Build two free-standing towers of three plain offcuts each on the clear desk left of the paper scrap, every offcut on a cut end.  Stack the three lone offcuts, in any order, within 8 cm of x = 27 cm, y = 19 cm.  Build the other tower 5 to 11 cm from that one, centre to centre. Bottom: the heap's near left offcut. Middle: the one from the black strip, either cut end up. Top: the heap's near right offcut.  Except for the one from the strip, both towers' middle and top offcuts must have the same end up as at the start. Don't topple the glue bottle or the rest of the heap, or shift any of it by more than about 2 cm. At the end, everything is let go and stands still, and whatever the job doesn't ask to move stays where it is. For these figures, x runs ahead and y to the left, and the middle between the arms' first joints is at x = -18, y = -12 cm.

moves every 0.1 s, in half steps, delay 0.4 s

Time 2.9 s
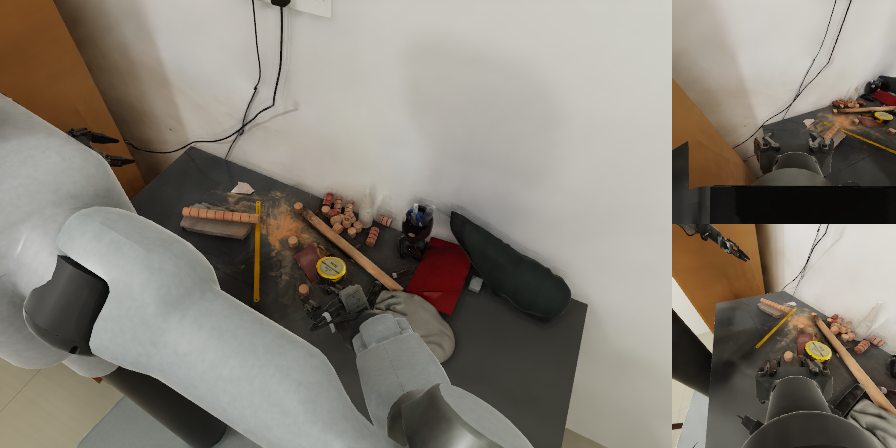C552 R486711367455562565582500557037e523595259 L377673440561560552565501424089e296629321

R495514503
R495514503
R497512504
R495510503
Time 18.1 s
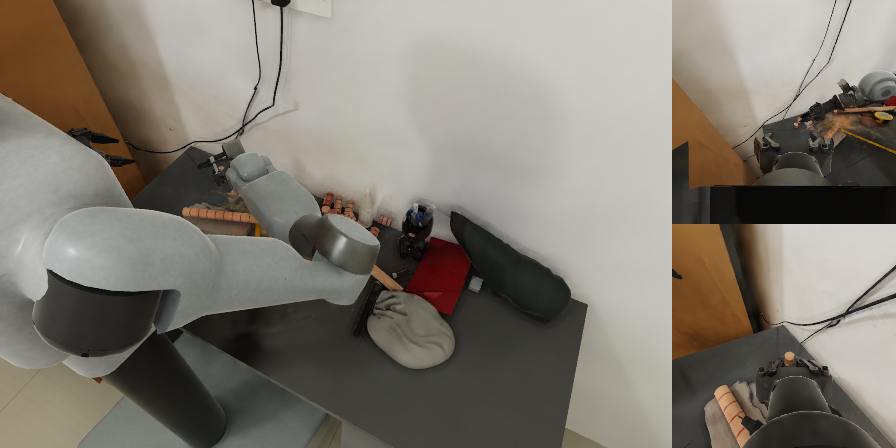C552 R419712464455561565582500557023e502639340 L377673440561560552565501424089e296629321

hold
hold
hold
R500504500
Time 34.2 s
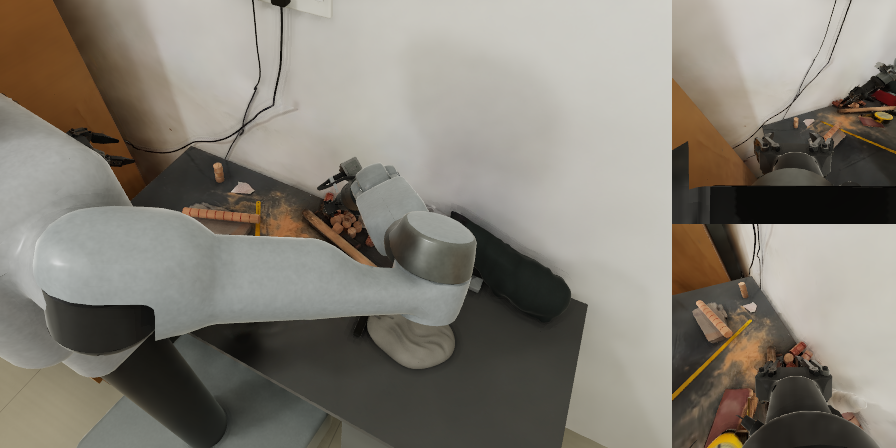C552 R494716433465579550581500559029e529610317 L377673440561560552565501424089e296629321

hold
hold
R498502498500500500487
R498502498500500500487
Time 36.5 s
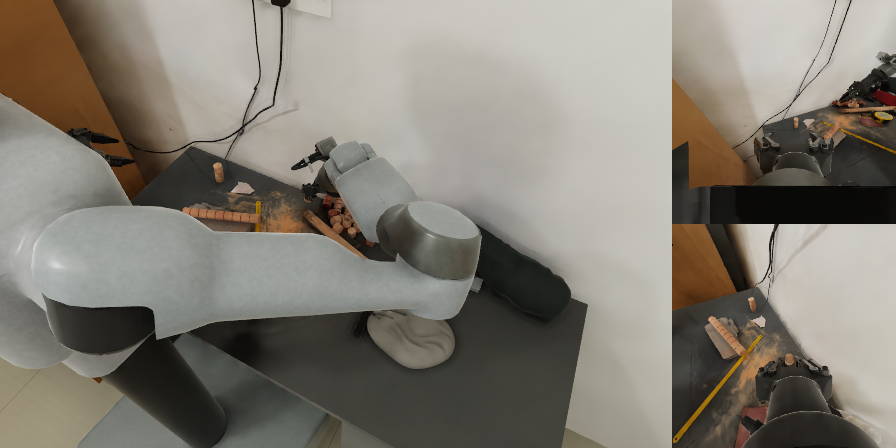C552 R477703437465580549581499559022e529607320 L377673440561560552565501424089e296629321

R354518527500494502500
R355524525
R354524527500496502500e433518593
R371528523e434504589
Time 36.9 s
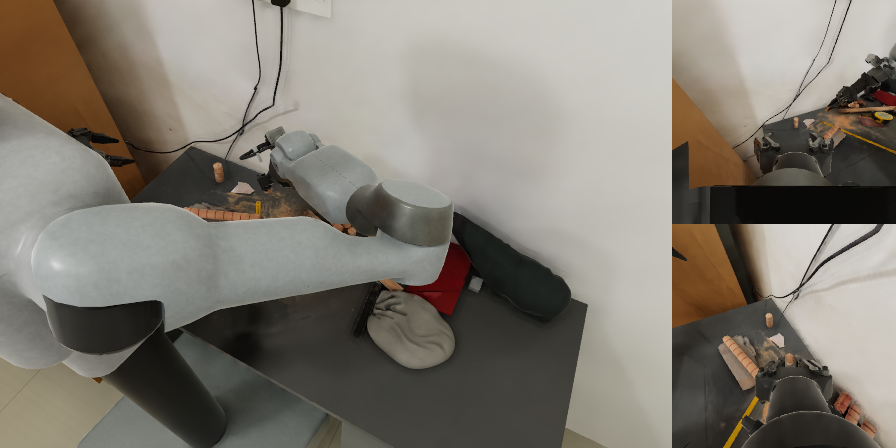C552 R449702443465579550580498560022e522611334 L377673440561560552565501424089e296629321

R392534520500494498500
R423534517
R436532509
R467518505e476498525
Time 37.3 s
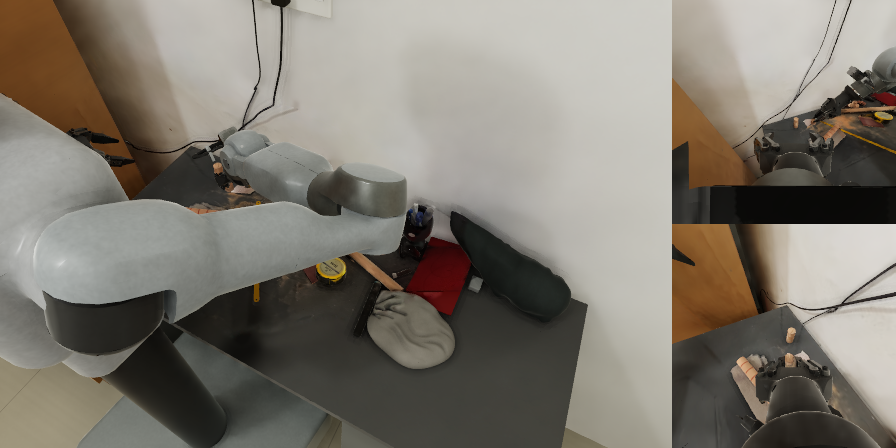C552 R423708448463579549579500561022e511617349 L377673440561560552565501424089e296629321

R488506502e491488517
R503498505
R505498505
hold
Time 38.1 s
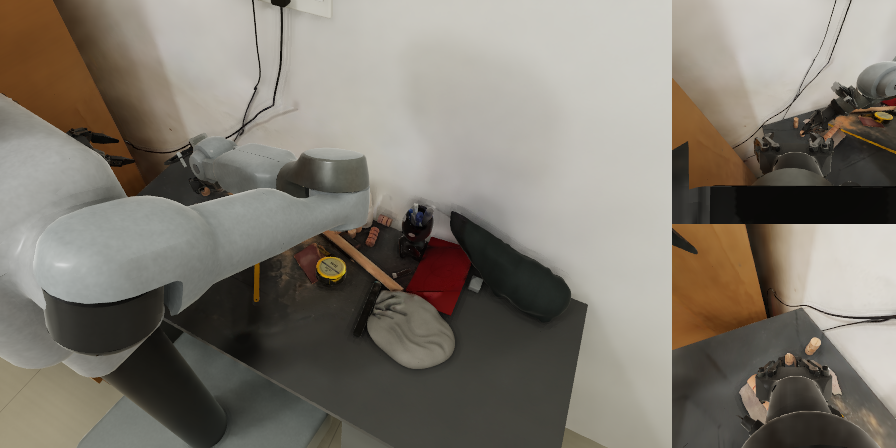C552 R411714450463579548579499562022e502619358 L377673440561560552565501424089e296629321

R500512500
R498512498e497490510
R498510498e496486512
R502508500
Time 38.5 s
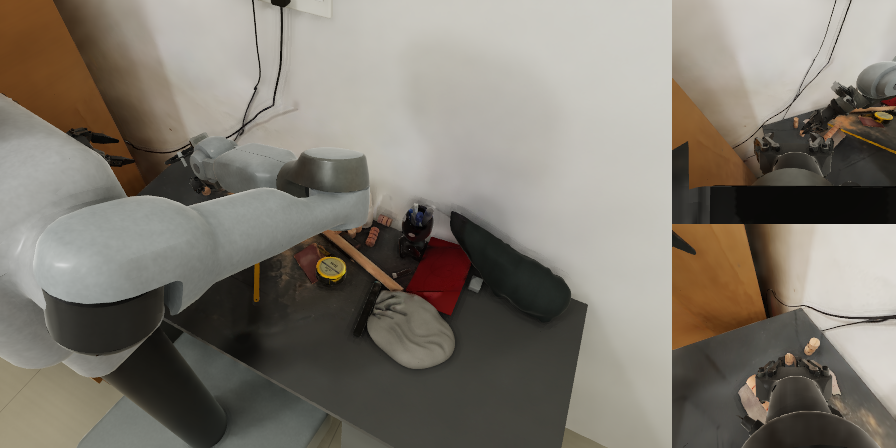C552 R411714451463579548579499562022e502619359 L377673440561560552565501424089e296629321

R502506502
R500500500
R500500500
hold
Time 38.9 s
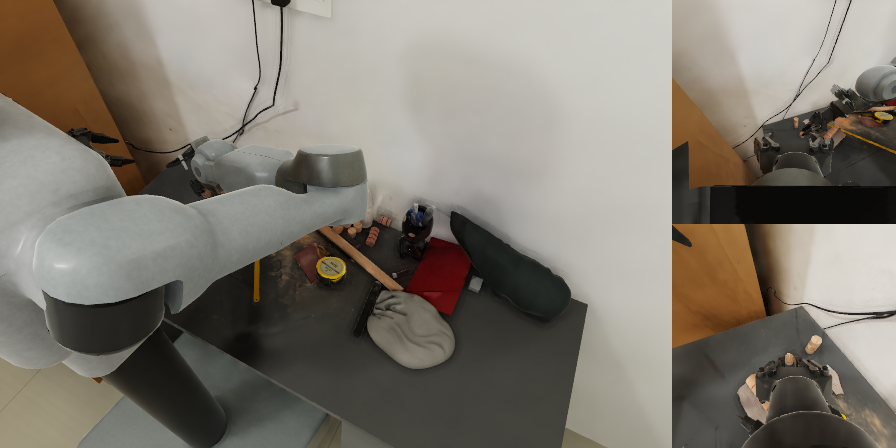C552 R411716451463579548579499562022e501618360 L377673440561560552565501424089e296629321

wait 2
R500500500500500500514
R500500500500500500514
R500500500500500500510
hold
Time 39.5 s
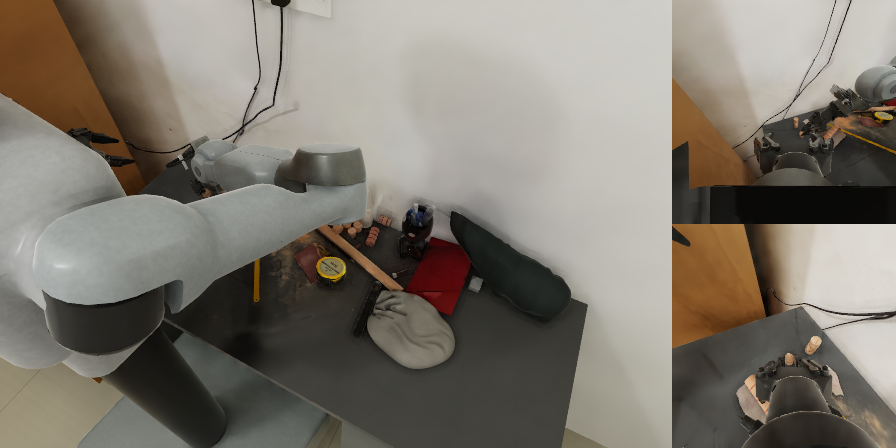C552 R411716451463579548579499562022e501618360 L377673440561560552565501424089e296629321

hold
hold
hold
R508478489
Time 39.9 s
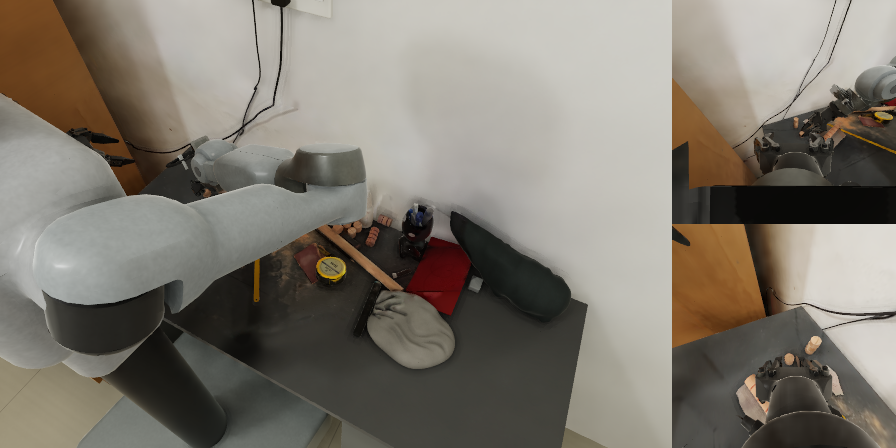C552 R411716451463579548579499562035e502617360 L377673440561560552565501424089e296629321

R517456480
R534444475502500500493
R549446471504500501493
R580464463506498501494e566440453
R605478459508496501500e572436436
R635492451509496497500
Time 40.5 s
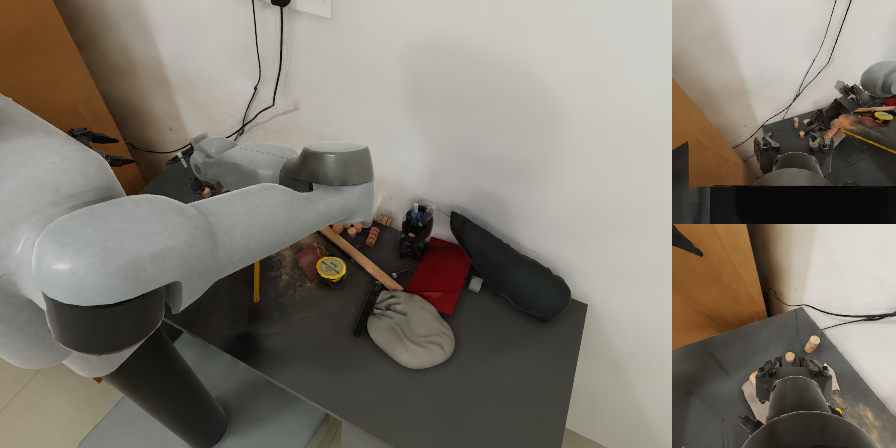C552 R413710447463579548578499562033e507613356 L377673440561560552565501424089e296629321

R639494448508496499500
R642496444508496499500
R643496447508496499500
R644496445508498499500
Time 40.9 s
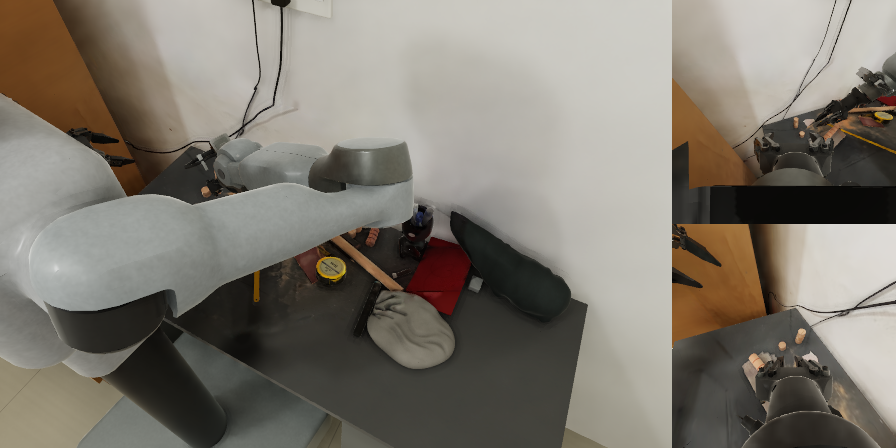C552 R430704439460576551576497565028e519604345 L377673440561560552565501424089e296629321

R645496447508498499500
R643498447508498499500
R647500449508498499500e517488399
R643500447508498499500e510494406
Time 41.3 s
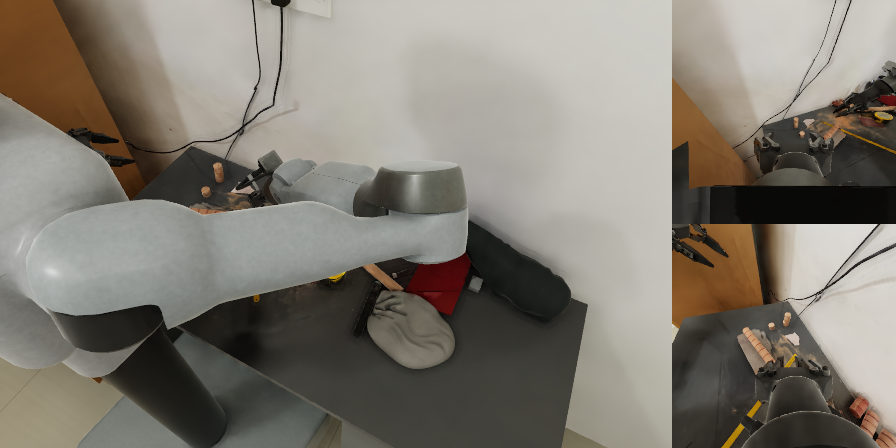C552 R456703428456572554572493569028e529596325 L377673440561560552565501424089e296629321

R645500449508500499500
R633506449506500499500
R626512452
R594522468
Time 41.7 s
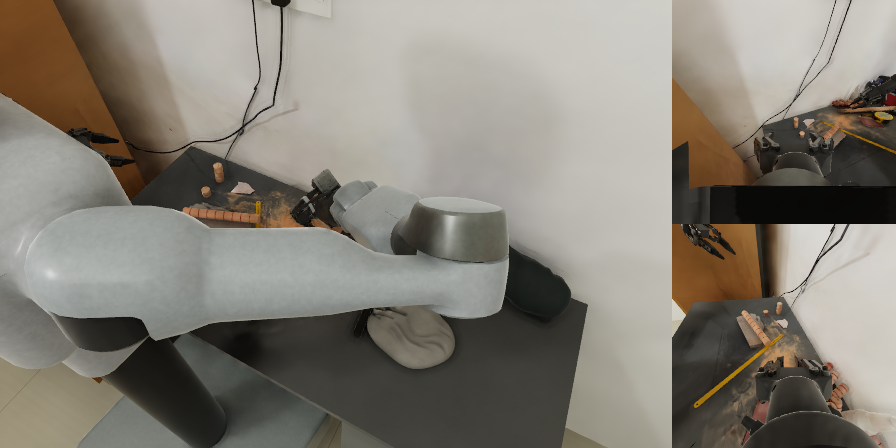C552 R483702418453568556569488572028e534592307 L377673440561560552565501424089e296629321

R565532481
R518538499
R490540513
R480524511
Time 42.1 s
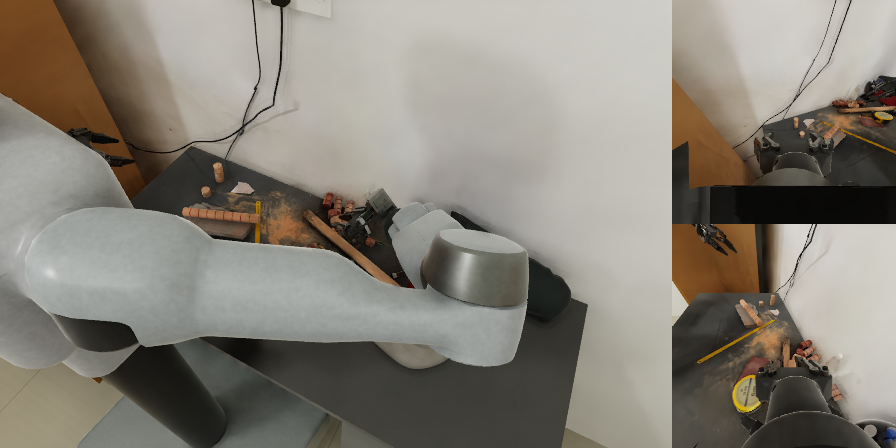C552 R506703410453566558569486571028e534592298 L377673440561560552565501424089e296629321

R490510502
hold
hold
hold
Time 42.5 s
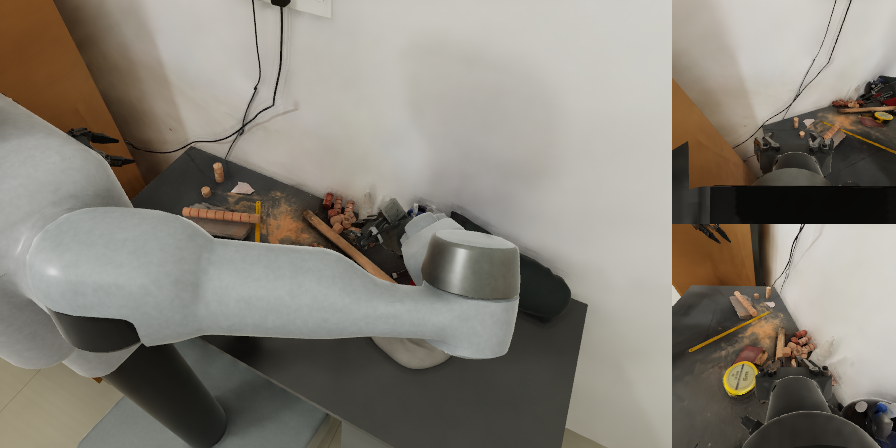C552 R507709411453567558569486571028e534594301 L377673440561560552565501424089e296629321

hold
R495504503
R493506505
R493506505
R493508505
R493508507
R493508505
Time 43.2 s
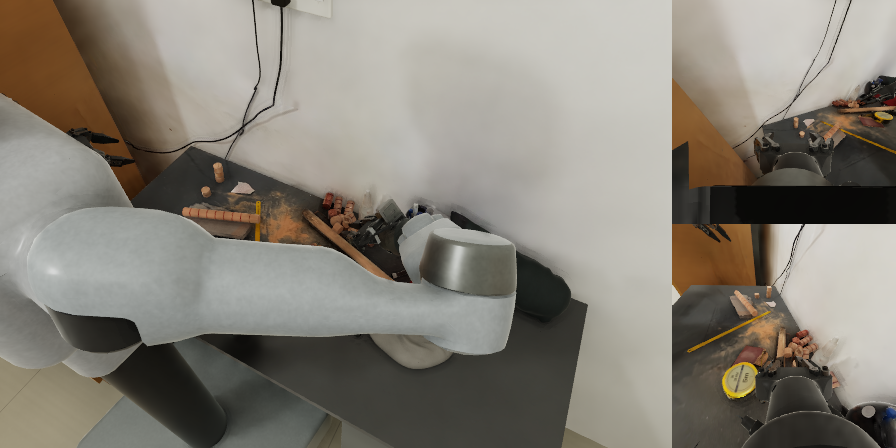C552 R507710411453567558569486571028e534595302 L377673440561560552565501424089e296629321

R495508507
R495508507
R493506507
R493506507
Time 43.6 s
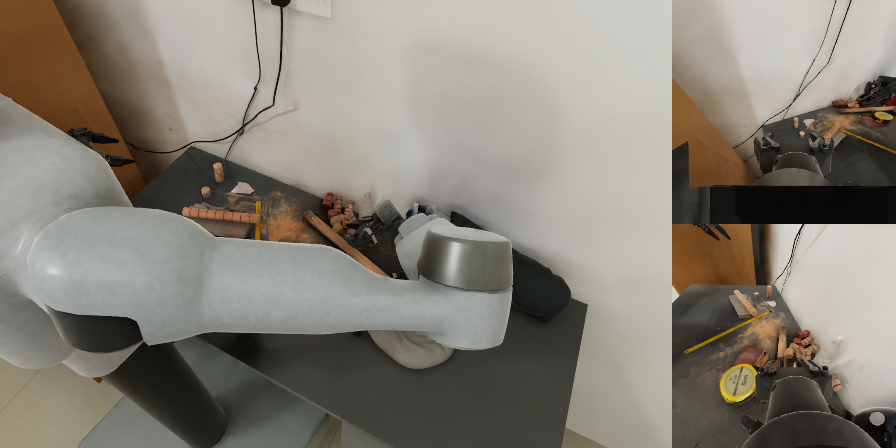C552 R505712412453567558569486571028e533596303 L377673440561560552565501424089e296629321

R493506509
R495506507
R497504506
R497504506
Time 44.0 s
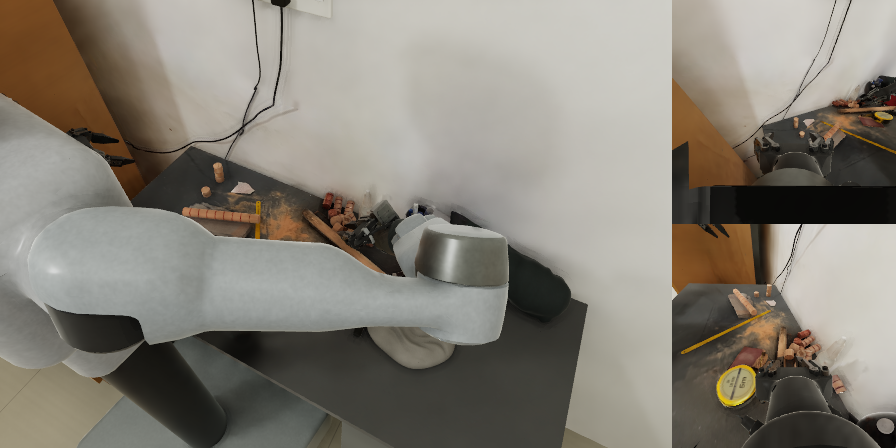C552 R504713413453567558569486571028e533597305 L377673440561560552565501424089e296629321

R497502504
hold
hold
hold
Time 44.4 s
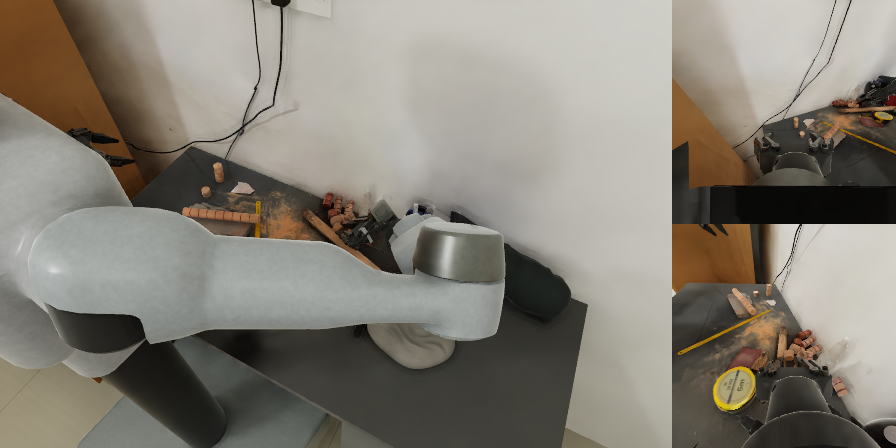C552 R504715415453567558569486571028e533598306 L377673440561560552565501424089e296629321

R500500500502498500489
R500500500502498500489
R500502498500500500493
R500502500500500500495
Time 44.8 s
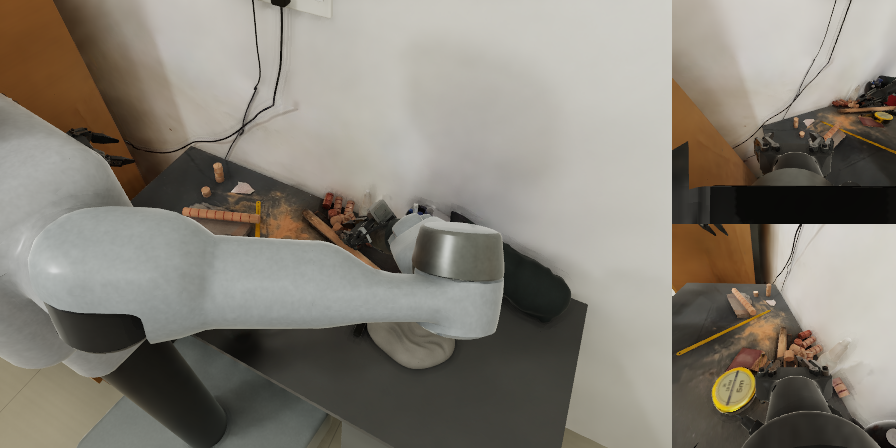C552 R503715415453567558569486571028e533598307 L377673440561560552565501424089e296629321

R500502500500500500495
R500502498500500500495
R500502498500500500505
hold
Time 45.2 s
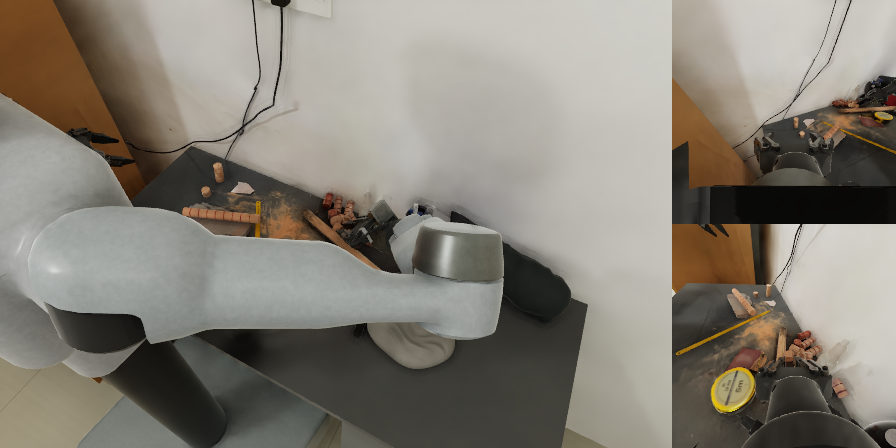C552 R503714415453566558569486571022e533598306 L377673440561560552565501424089e296629321

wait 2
R503478496
R505454493
R500440500507492493500
R493444507512484486500
R476458515527462468500
R466468521542444452500
R452474523546434446500
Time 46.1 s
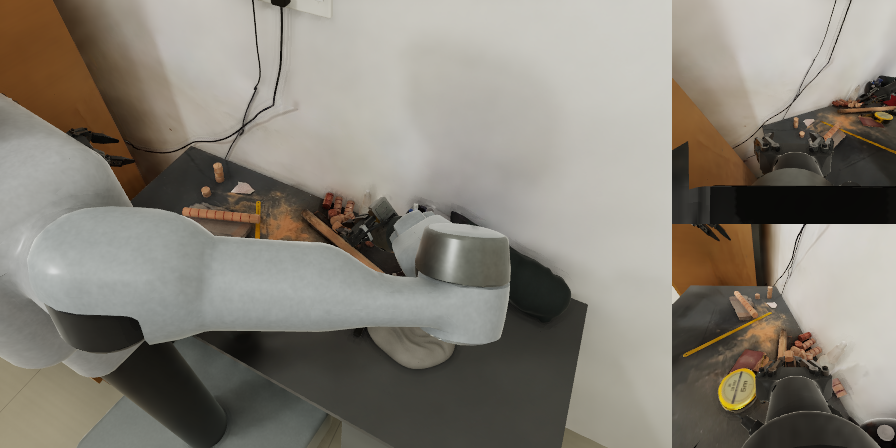C552 R504709413453567558566484573022e534595304 L377673440561560552565501424089e296629321

R444476524549430443500
R442478526549428441500
R440480525547428440500
R444480526549428443500e499500520
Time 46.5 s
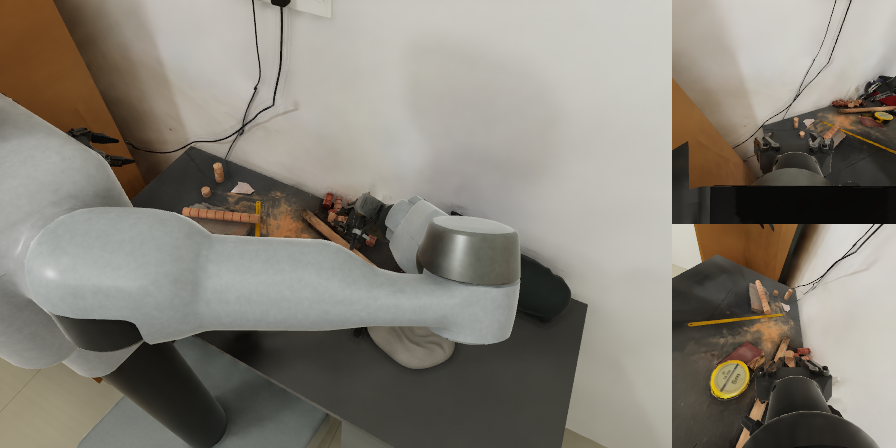C552 R498703417454567558525448581022e534591304 L377673440561560552565501424089e296629321

R446484522549426443500e497502520
R452488521549428443500
R451490519547428442500
R453492517547428442500
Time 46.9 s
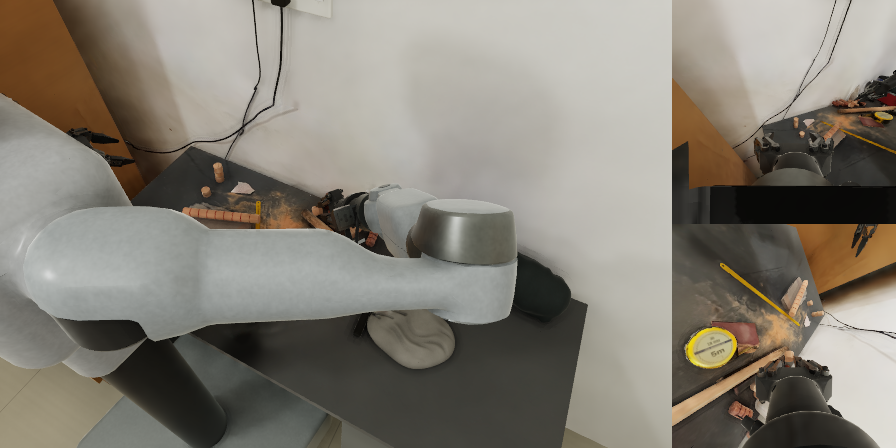C552 R487700421454568557455427551022e534590308 L377673440561560552565501424089e296629321

R453492517547426442500
R455494518547426440500
R453494517547426440500
R436496523535442455500
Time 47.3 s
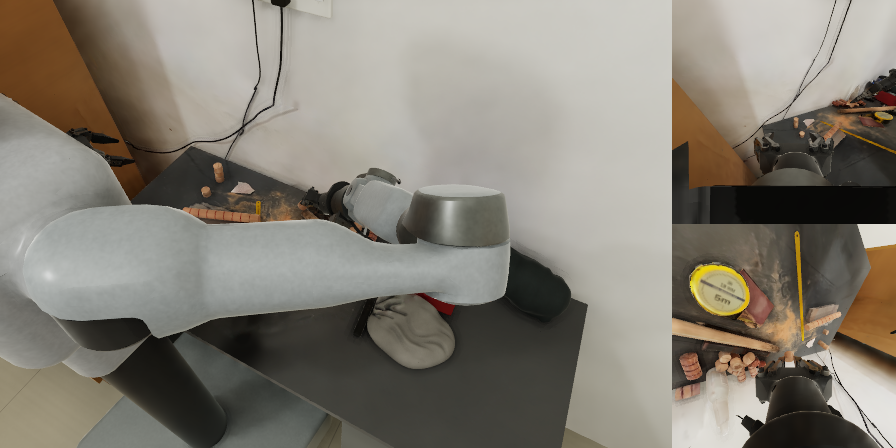C552 R478699425454568557414450491022e533588314 L377673440561560552565501424089e296629321

R419500530523460467500
R389504540509480483500
R368508543496496497500
R355508547493502503500
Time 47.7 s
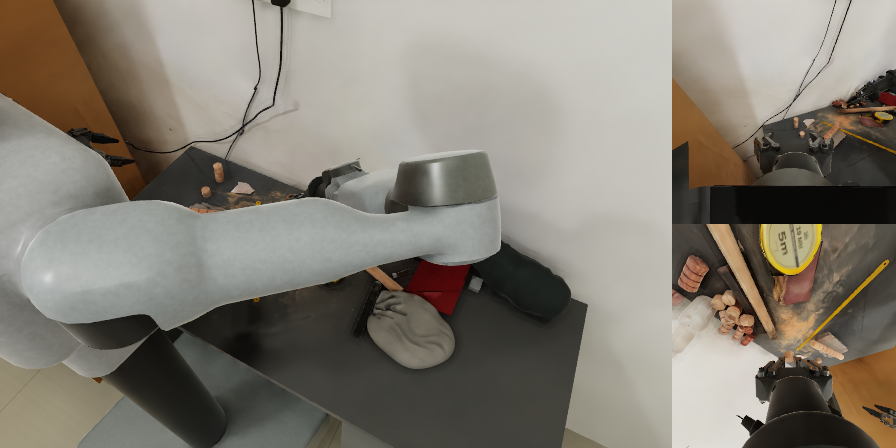C552 R469699428455570556421497439022e530585325 L377673440561560552565501424089e296629321

R355510547493502503500
R356510545493502503500
R359512548493504503500e435552581
R372516542495502503500e435556567
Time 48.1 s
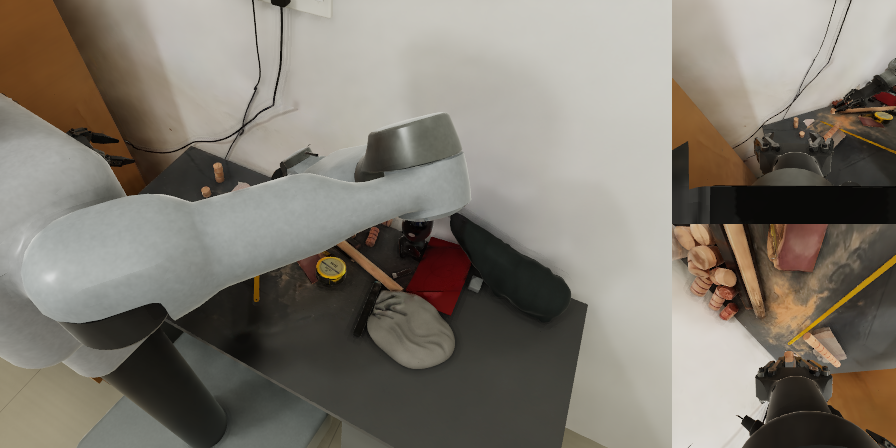C552 R448702437457572554424504435022e524588341 L377673440561560552565501424089e296629321

R385520537497500504500
R415524526
R434520521
R466512511e480530509
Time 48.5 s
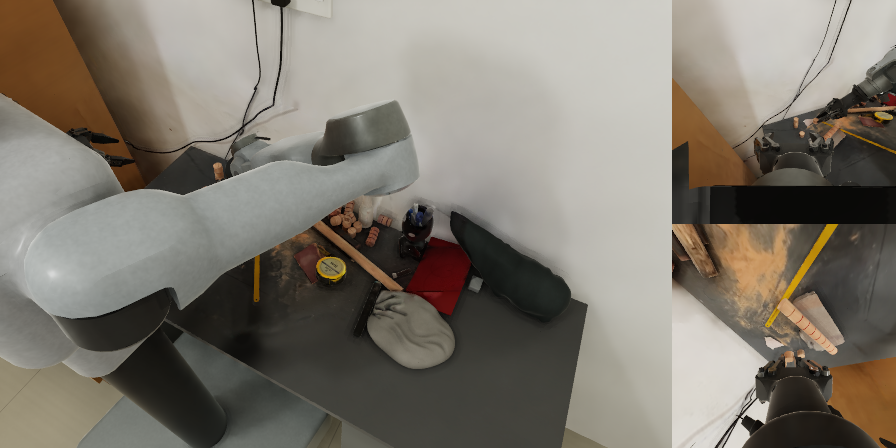C552 R422705446458574553422501437022e512596356 L377673440561560552565501424089e296629321

R485502504e496520497
R497498504
R503498505
R504496503
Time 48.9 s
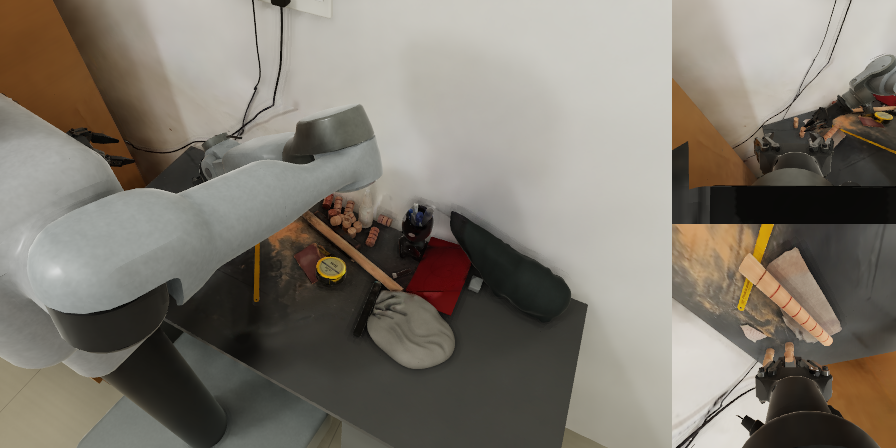C552 R409709450458574552422500437022e504603363 L377673440561560552565501424089e296629321

R502496502
hold
hold
hold
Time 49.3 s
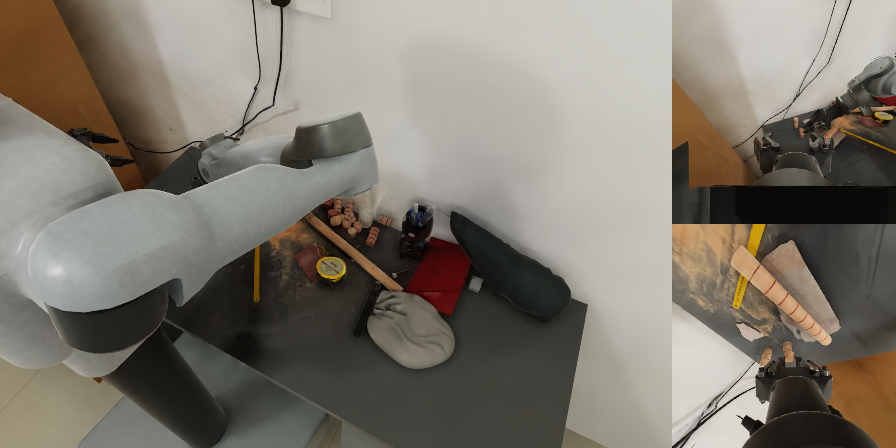C552 R409709450458574552422499437022e504606363 L377673440561560552565501424089e296629321

hold
R502504498
R503508496
R505512497
R505516495e506526485
R507516495e507530483
R503512496
R502510498
R500508500
R500508500
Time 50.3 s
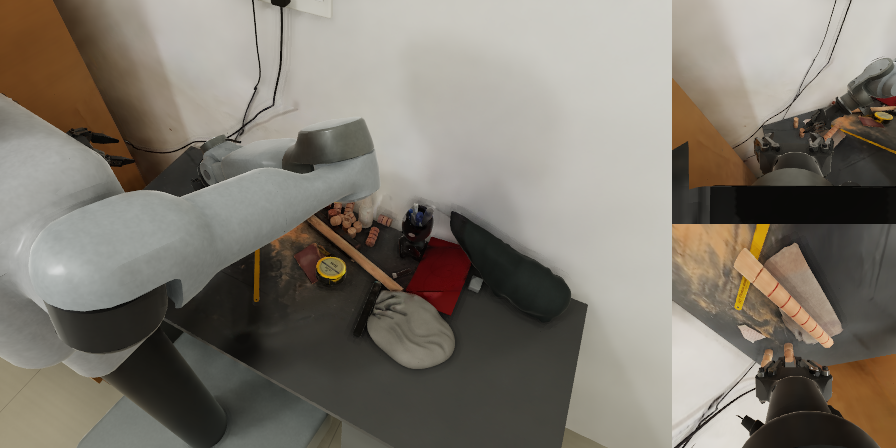C552 R410711450458574552422500437022e504608362 L377673440561560552565501424089e296629321

R500506498e501520490
R500506498e501518490
R500500500500500500500
hold
